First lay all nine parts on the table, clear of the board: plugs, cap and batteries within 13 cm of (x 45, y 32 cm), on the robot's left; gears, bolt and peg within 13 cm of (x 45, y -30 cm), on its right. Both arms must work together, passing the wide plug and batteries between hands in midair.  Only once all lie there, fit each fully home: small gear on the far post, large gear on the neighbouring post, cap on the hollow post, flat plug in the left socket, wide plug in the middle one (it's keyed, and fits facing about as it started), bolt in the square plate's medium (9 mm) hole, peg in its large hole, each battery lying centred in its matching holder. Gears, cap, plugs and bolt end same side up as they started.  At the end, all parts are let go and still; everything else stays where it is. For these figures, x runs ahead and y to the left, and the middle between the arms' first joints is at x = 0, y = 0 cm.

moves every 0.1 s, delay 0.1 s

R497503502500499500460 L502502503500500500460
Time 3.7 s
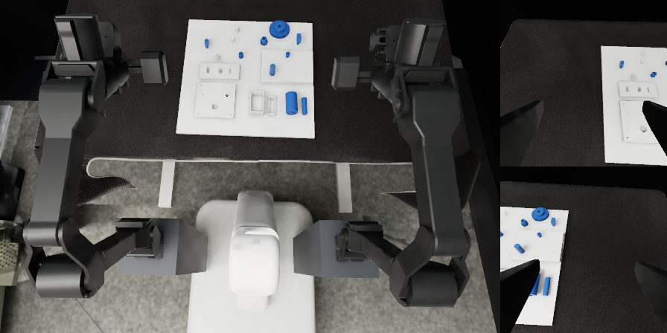C572 R563644355501566575600499500086 L438644357500567575600500500087

R494505504499499500460 L503505507499500500460
R481517514497496500460 L510516521497501500460
R471527523495494500481 L517525534496502500474
R459538530494491500500 L525535545495503499500
R454542533493490500500 L527540551494503499500
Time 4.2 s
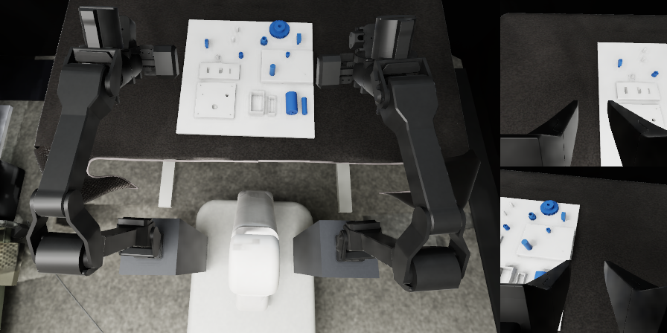C572 R554652361496570571600499507031 L443653367501570571600500498024

R451545534493489499500 L528543554494502500500
R452544535493490499500 L529542554494502500500
R452543536493490499500 L529541553494503500500
R452544535492490499500 L528541553494503500500
R455540532493490498500 L528542553494503501500
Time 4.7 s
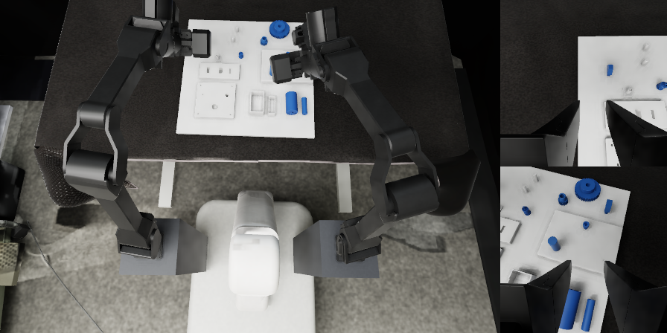C572 R533673376487578561597499522029 L455673390504577563600499495022

R459537529494491498500 L528541553494503501500
R473524520497494499500 L523532542495502501500
R485514511499497500500 L517524531496502500500
R494504504 L509512517
R497501502 L503504507
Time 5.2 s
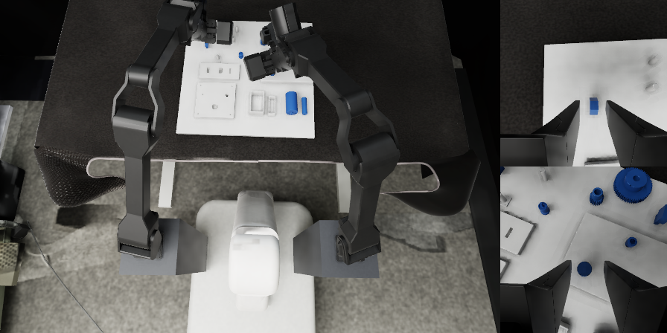C572 R516689387482584552594500534029 L467693413505583555600500490022

hold
hold
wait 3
R500503500 L501504500
R500508500 L501508500
R500518500 L501517501
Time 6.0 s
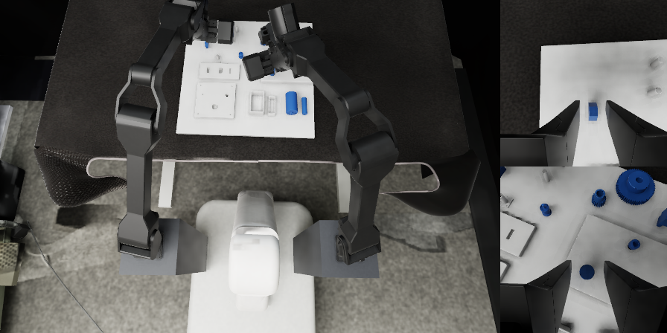C572 R516690388481583552594500534029 L468694414506583555600500490022

R500526500499500501500 L501524501
R500523500 L501521500500499501500
R500514500 L501514500
R500506500500500500480 L501504500500500500483
R501501500500500500480 L500501500500500500483
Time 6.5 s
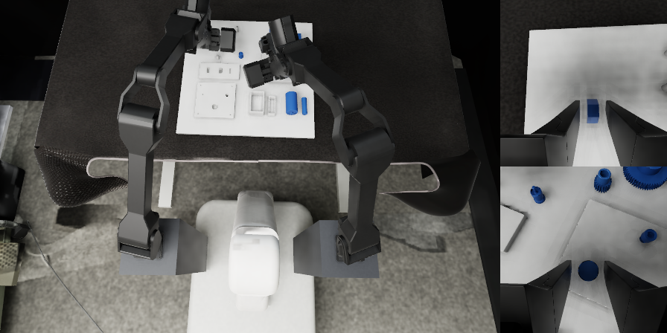C572 R516699388480583551594501535024 L468703414505583555600500490016

R500500500500500500491 L500500500500500500495
hold
R501496500 L500498499
R500493500 L500495499
R501485501500500500506 L496492497
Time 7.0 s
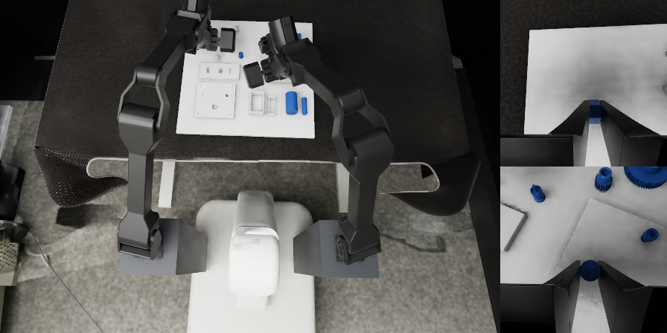C572 R516698388480584551594501535013 L468703414505583555600500491007

R502479500 L492490495
R513482500500503500500 L473494485500498500500
R524492500500505500500 L456499476500497501500
R546499500500510500500 L446502471500497501500
R562502499499514500500 L444501471500497501500
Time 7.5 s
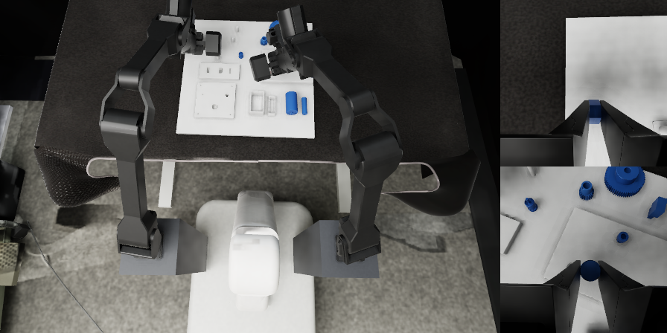C572 R523692388483584552595501530013 L456700407503583555600501494007

R573501500500517500500 L461505479
R574501499500517500500 L478509488500498500500
R575502499500517500500 L494513496
R574502499500517500500 L498514499
R566501499500515500500 L500508501
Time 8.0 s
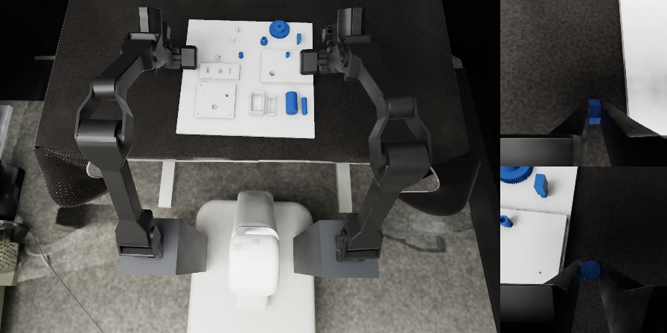C572 R558692388498584555600501502013 L442703399501583555600501497007

R559501499500513500500 L500503500
R537504500500508500500
R519510500499504500500
R505516500
R502520499
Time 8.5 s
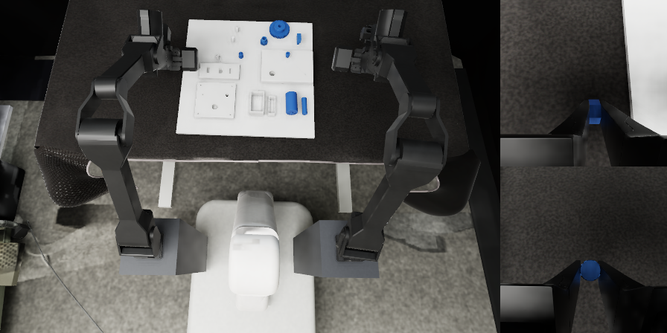C572 R578694389507584554599501486013 L442705399501583555600501497007

R501516500
R500512500
R500505500
R500502499
hold
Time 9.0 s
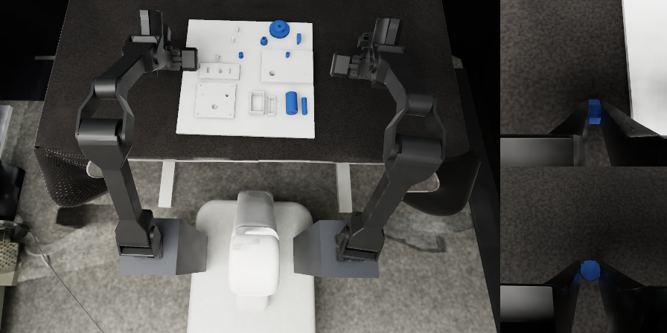C572 R579701388507584554599501486013 L442705399501583555600501497007

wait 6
R500500500501500500515
R500500500500500500515
R500500500500500500509
hold
R500487500
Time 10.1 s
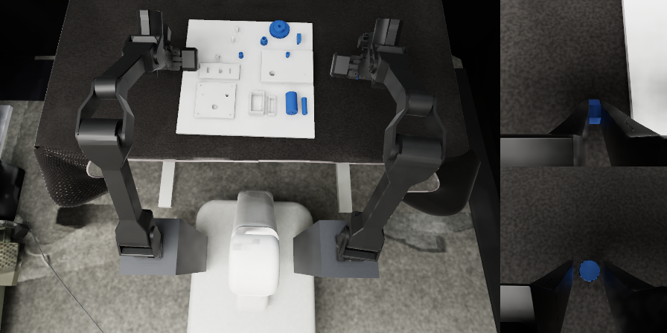C572 R579701388507584554599501486026 L442705399501583555600501497007

R500474500
R493471502500499500500
R486477504500497500500
R464487510500492500500
R448494515501489500500
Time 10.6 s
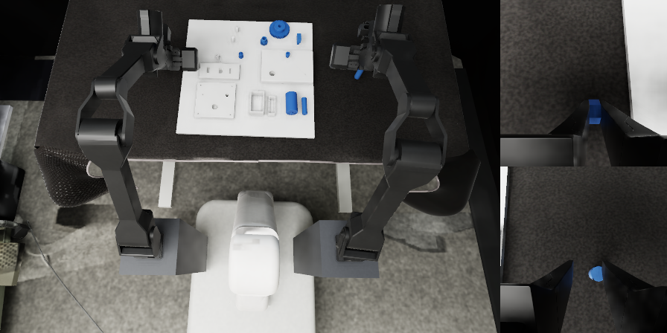C572 R576691389506584554599501488026 L442705399501583555600501497007

R433499518501486500500
R430500519500485500500
R429499520500485500500
R430499520500485500500
R445499515500488500500
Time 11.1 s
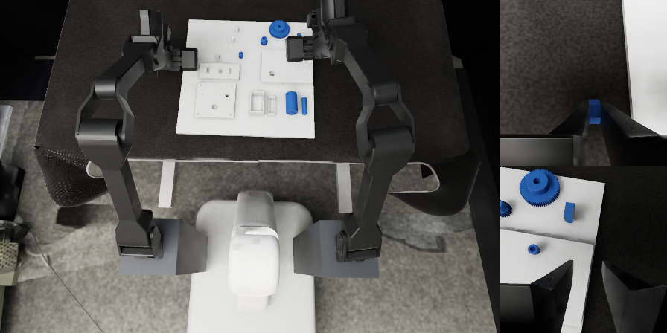C572 R542690398492584554599501514026 L442705399501583555600501497007

R459501511500491500500
R479504506500496500500
R491507503
R499506501
R500504501
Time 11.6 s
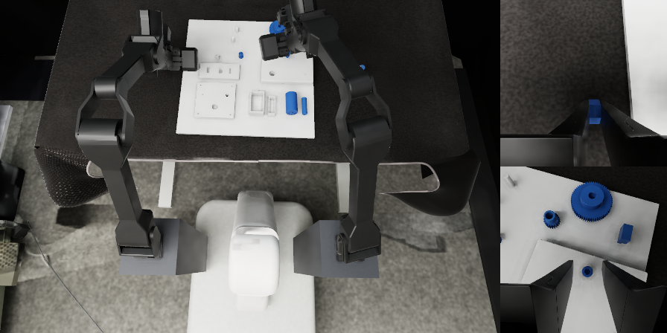C572 R527692402486584553597501524026 L442705399501583555600501497007

R499502500
hold
hold
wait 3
R500504500
R500508500
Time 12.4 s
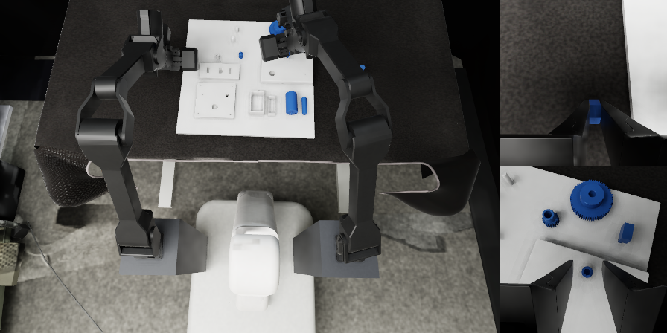C572 R527693402486584553597501524026 L442705399501583555600501497007

R500518500
R500526500
R500522500 L500500500500500500514
R500513500 L500499500500500500514
R500504500500500500481 L499500500500500500509
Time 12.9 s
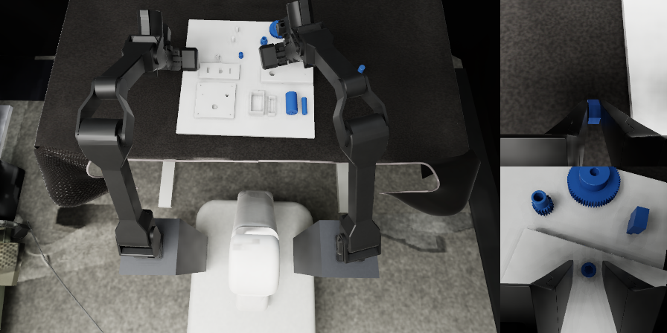C572 R527701402486584553597501524026 L442705399501583555600501497017

R500501500500500500481
R500500500500500500493 L500491499
L500481499
R500497500 L507478501500502500500
R500493500 L515481502500503500500
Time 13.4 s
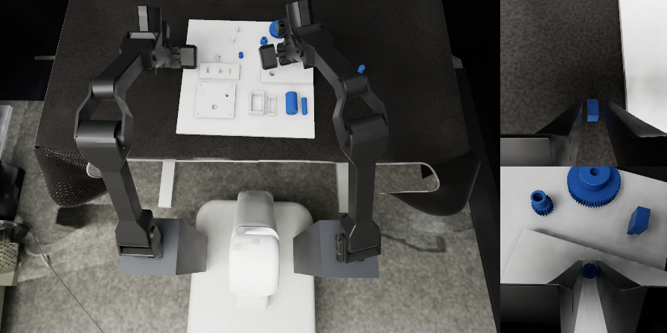C572 R527702402486584553597501524009 L442701399501583555600501497019

R500485500 L537488503500507500500
R501478500 L554494504501510500500
R510482493500502500500 L567496506501513500508
R519491487500504500500 L572497506500514500508
R537500474500508500500 L573495506500514500500
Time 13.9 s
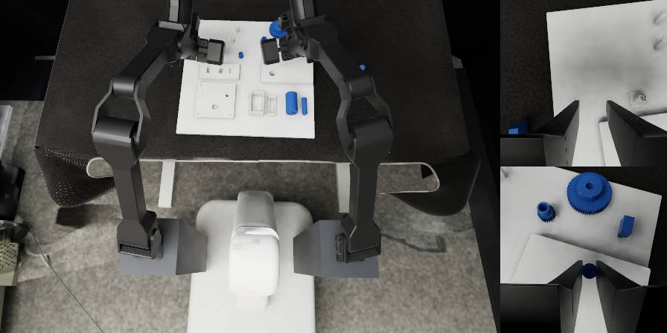C572 R528695401486584553597501524009 L462697401509583555599501483023

R550502464500511500500 L571496505500513500500
R558503458500512500500 L555497505500510500500
R559503457500512500500 L540498504500508500500
R554502462500511500500 L520499502500504500500
R547502466500510500500 L508499501
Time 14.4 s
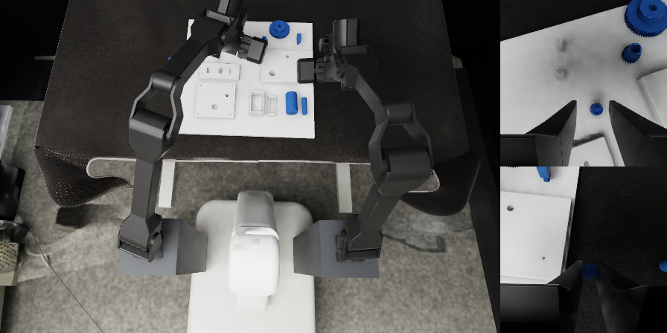C572 R556696382498584554600501503009 L493696404520584551593501463028

R529505479500506500500
R514509489500503500500
R504515497
R501518499
R500516500
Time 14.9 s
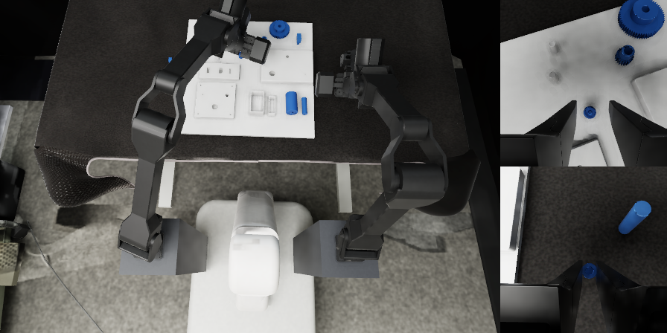C572 R567700375502584554600501495009 L494696405520584551593501463028

R500511500
R500505500
hold
hold
hold
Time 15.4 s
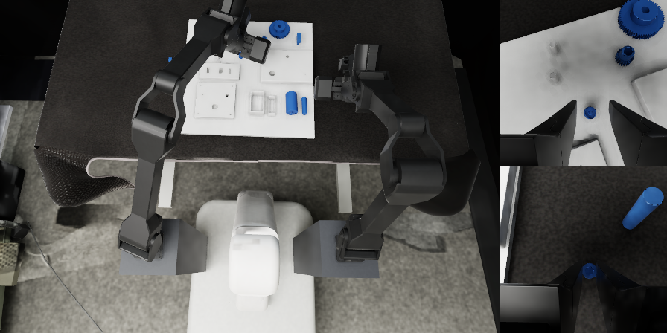C572 R567704375502584555600501495009 L494695405520583551593501463028

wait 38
L500503500
L500508499
L499518501
L499526501
R501500500500501500515 L499523501
R500500500500500500515 L498515500
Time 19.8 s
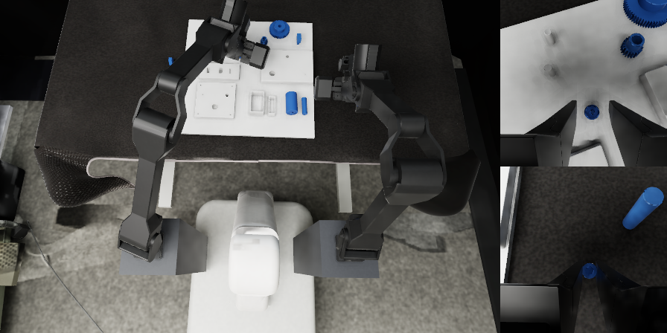C572 R567704375502584555600501495009 L494701405520583551593501463028

R500500500500500500510 L499506500500500499480
R500498501 L500501500500500499480
R500490500 L501500500500500500494
R500483500
R495481505501499500500 L500494500
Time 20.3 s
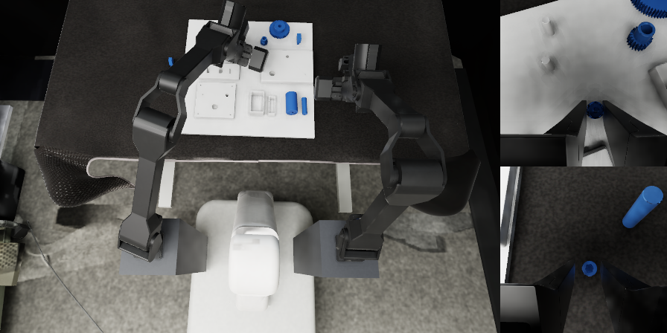C572 R566702374502584554600501495023 L494705404520583551593500463011

R489484510501498500500 L500488499
R471488523502494500500 L495481499
R457492533503492500500 L492477500500499500500
R446494541504490500506 L472485501500494500500
R443492544504489500506 L456495502500491500500
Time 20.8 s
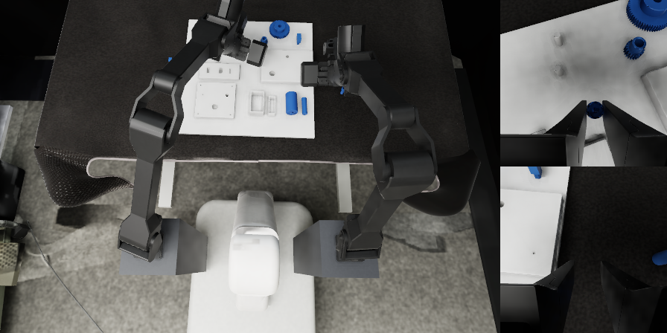C572 R553696385497582557600501505024 L491698404520584551593500464011

R441493546503489500500 L437501503500488500500
R441492546503489500500 L429501502500486500500
R441493545504489501500 L425500503500485500500
R442494544504489501500 L426500502500486500500
R452495536503491501500 L427500502500486500500
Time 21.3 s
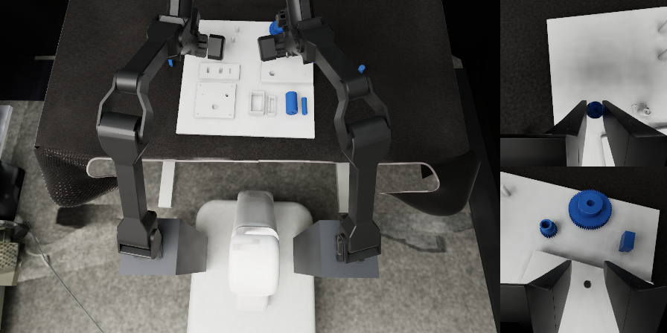C572 R526694405487579559598500522029 L462697405509584554599500483011

R463494529502493500500 L428500503500486500500
R479497516501496500500 L445501502500489500500
R491499506 L460501501500492500500
R498500502 L481508501500497500500
L492513501
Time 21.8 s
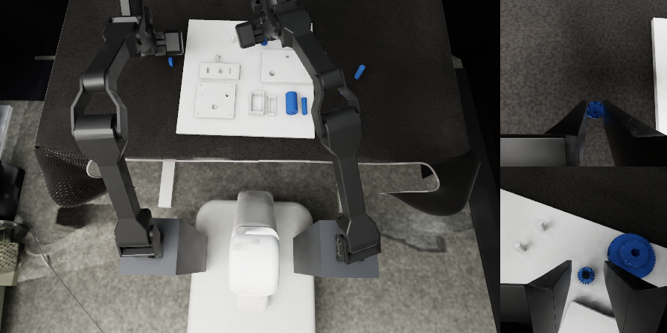C572 R510693416480578559595500532029 L431698405497584555600500505011

L499518501
L501520501
L500517501
L500513500
L500506500
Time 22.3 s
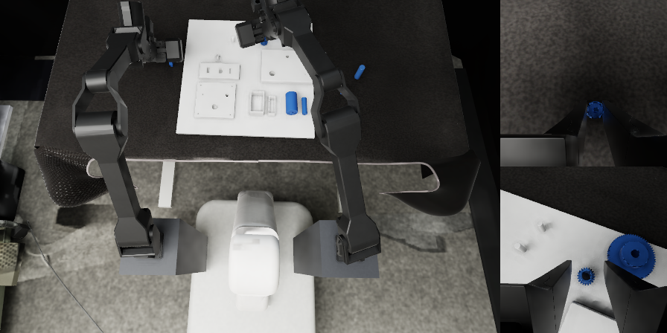C572 R510693417480578560595500532029 L430706405497584555600500505011

L500502500
hold
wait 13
R500504499 L500501500
R501508500 L500502500
R500519499 L500502500
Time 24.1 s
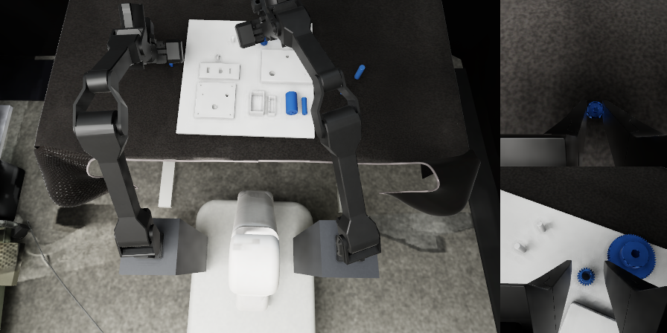C572 R510693417480578560595500532029 L430707406497583555600500505011

R500526499 L500503500
R500523499
R500514499
R499505500500499500480
R499502500500499500480
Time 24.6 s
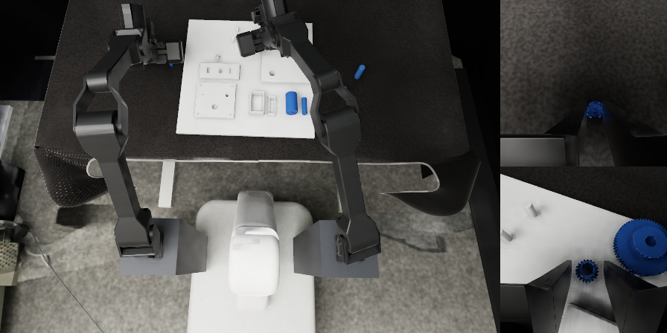C572 R511702416480578560595500532029 L430707406497583555600500505011

R500500500500500500493
R500501499
R500497499
R500491499
R504484497
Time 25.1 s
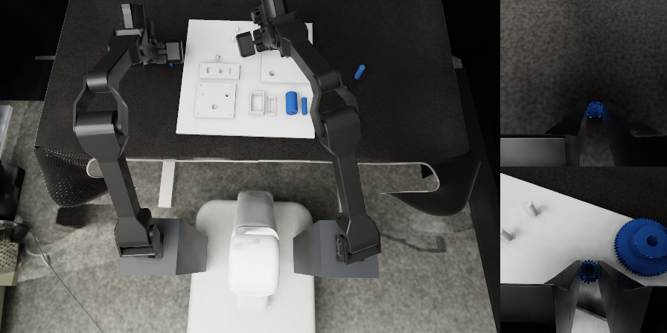C572 R510702416479578559595501532013 L430707406497583555600500505011

R506479495
R520488482500503500500
R533498470500506500500
R546503458500509500500
R552501452500510500500
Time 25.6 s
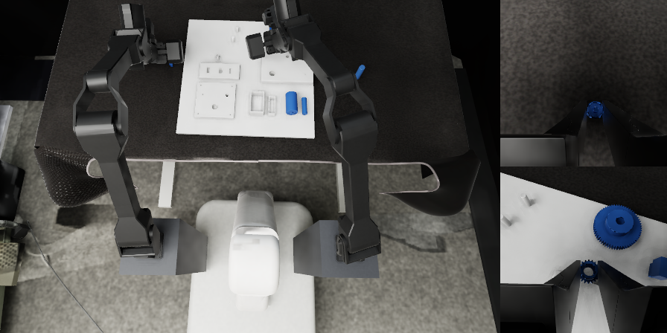C572 R520696407482578560596501527013 L430707406497583555600500505011

R554502449500509500500
R555502450500509500500
R552502453500509500500
R549502456500509500500
R534504469500506500500
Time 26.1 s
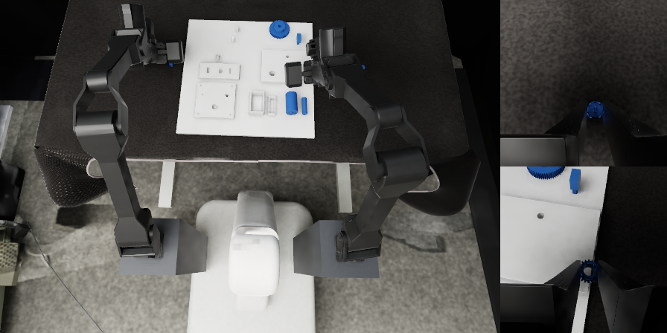C572 R547696384493578563599501510013 L430707406497583555600500505011

R520506480500503500500
R507513491
R502518497
R501517500
R500514500
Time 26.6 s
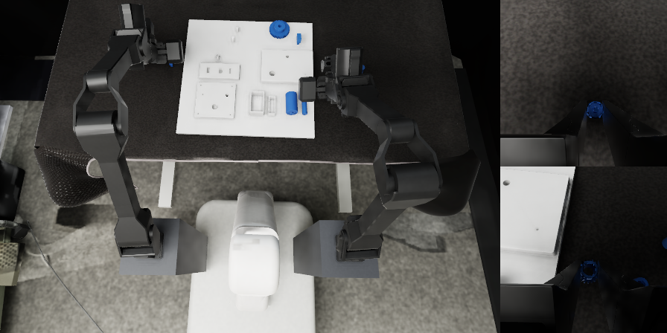C572 R555702377495577563600501506013 L430707406497583555600500505011

R500508500
R500503500
hold
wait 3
R500501499500500500515 L500499500500499500514
R500501499500500500515 L500500500500499500514
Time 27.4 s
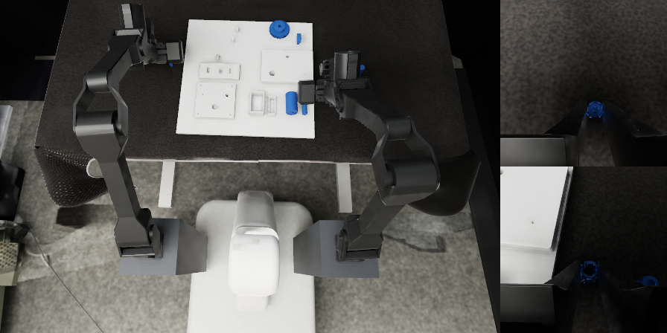C572 R554704377495577563600501506015 L430707406498583555600500505013

R500500500500500500509 L499500500500500500509
L498500500
R500489500 L499488499
R500479500 L499477499
R496476507 L502472492498498499500
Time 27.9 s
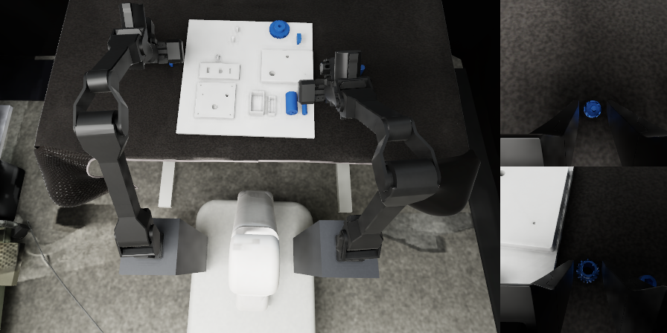C572 R554702377495578563600501506026 L430706405498584554600499505024

R493480512501499500500 L505472487497498498500
R481487530503497500500 L511479466490495495500
R473493545504496500500 L516484449485492492500
R465494557504494500521 L520484436481489492500
R463494562504494501521 L521483431480488493500
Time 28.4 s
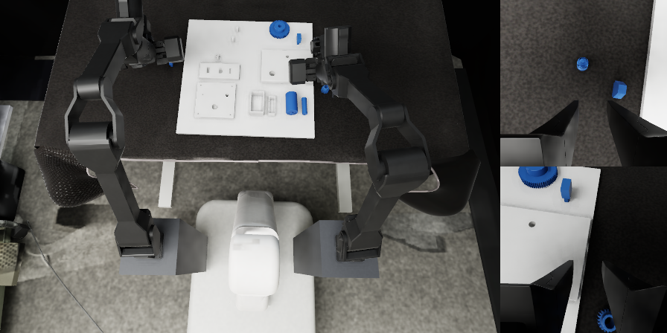C572 R545695391492575566599501511032 L435694390499592540599494515024

R462493564505494501509 L521483429479487495500
R462494563505494501500 L521483429479487496500
R465494558505494501500 L519486438482489498500
R468494552504495501500 L516487446484490499500
R480497533502497500500 L510491467491493500500
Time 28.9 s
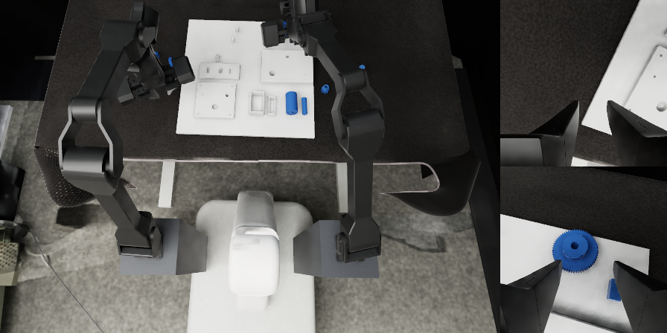C572 R527693421484570570598501521046 L445686357501600507593497537024

R489498517 L505494483496497500500
R496500507 L501497495
R500499502 L501498499
L501498500
L501498500
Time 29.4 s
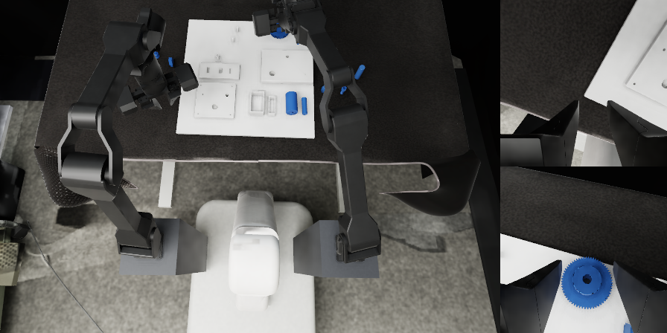C572 R522693428482569570597501523046 L447684350500600500591500541024

hold
L500498501
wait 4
R499503500
R500507500
R500517501
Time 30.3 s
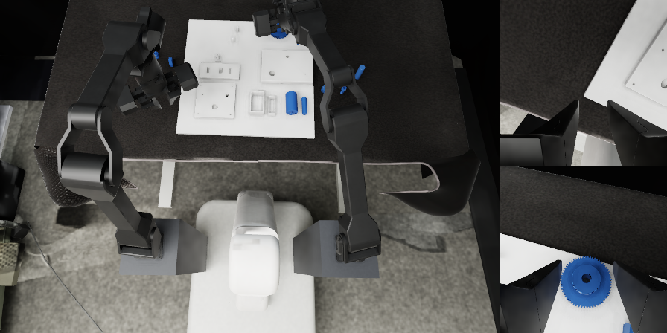C572 R522694428483569570597501523046 L447684350500600501591499541024

R500526501498500500500
R500523500
R500515499
R500506500500500500478
R500501501500500500478
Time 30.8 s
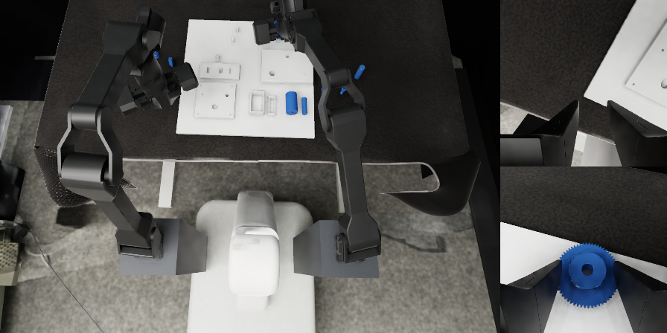C572 R523702428483570569597501523041 L447684350500600501591499541024

R500501500500500500491
R500501500500500500495
R500494500500500500495
R500485500500500500495
R503477497500500500505
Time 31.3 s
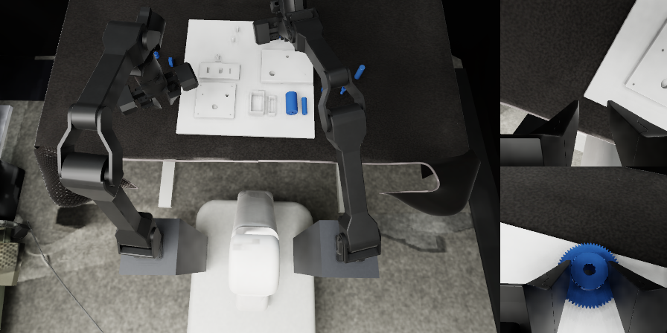C572 R523701428483570569597501523030 L447684350500600501591499541024

R506471495
R520482482500504500500
R533496470499506500500
R546503459500508500500
R554503453500509500500
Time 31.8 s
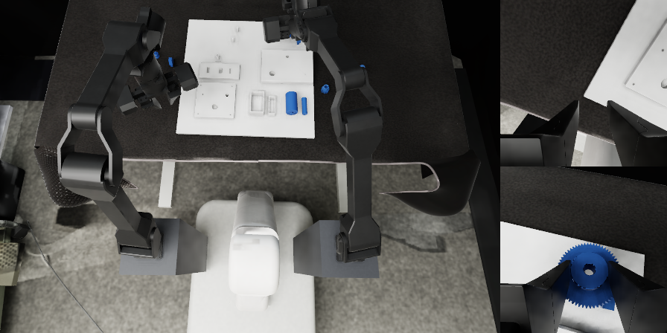C572 R532693419486571569598501518030 L447684350500600501591499541024

R555501451500510500500
R554502452500510500500
R544502461500508500500
R534502469500506500500
R517506483
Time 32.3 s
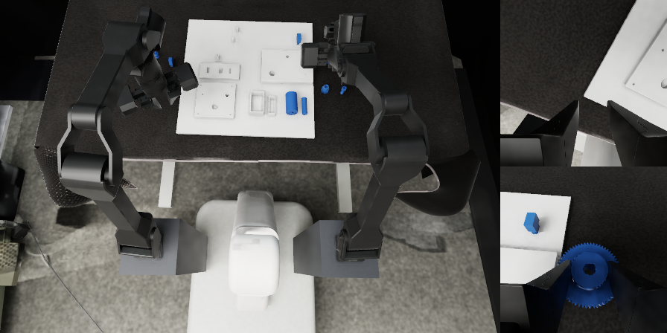C572 R558693398498571571600501502030 L447684350500600501591499541024

R506510493
R500516499
R500521500
R500521500
R500519500
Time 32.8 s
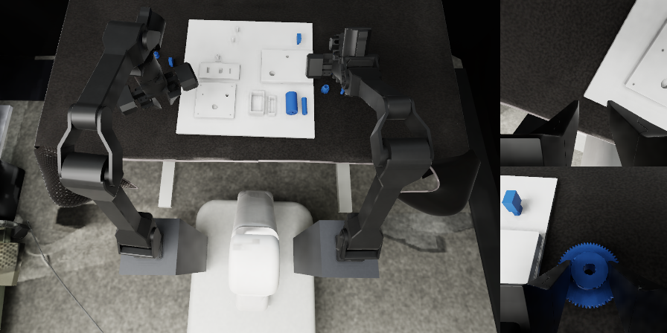C572 R561700395499570571600501500030 L447684350500600501591499541024

R500512500
R500507499
R499502500
R500502500
hold
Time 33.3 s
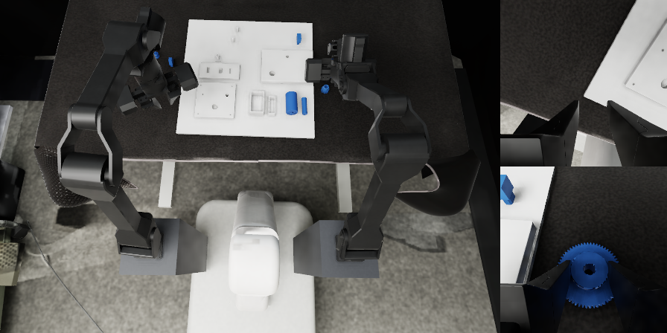C572 R561704395499570571600501500030 L447684350500600501591499541024

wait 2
R500500500500500500514
R500500500500500500514
R500500500500500500510
hold
R500490499
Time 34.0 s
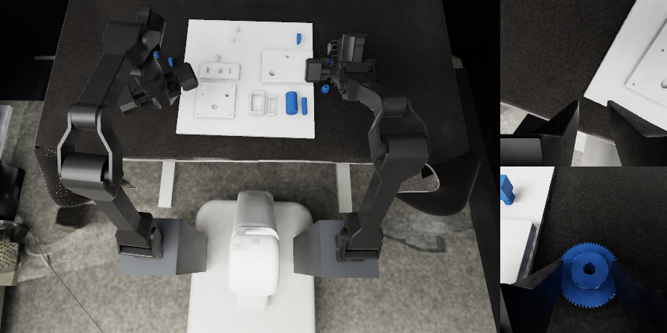C572 R561704395499570571600501500043 L447684350500600501591499541024

R500479499
R494476505
R487478511
R470485525502500500500
R458490537503500500500
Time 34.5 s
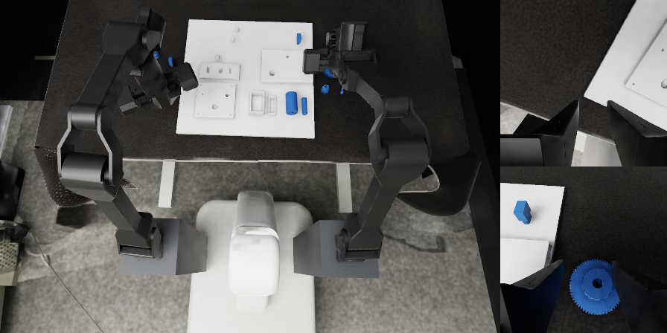C572 R557696398499570571600501501043 L447684350500600501591499541024

R451493540504500500482
R455493538504500500482
R471495525502500501494
R484497513501500501509
R496499505
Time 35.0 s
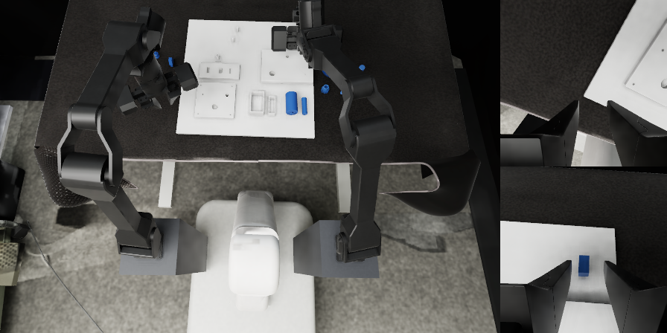C572 R537694414498567574600501502027 L447684350500600501591499541024

R498499502
hold
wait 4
R500504500
R500507500
R500517500
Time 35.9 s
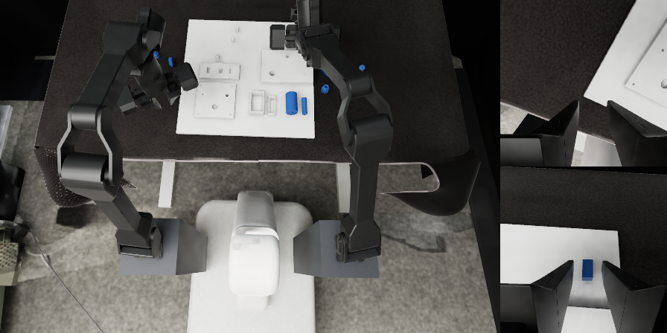C572 R536694415498567575600501502025 L447684350500600501591499541024

R500525500500502500500
R500522500
R501514500
R500504500500500500481
R501501500500500500481
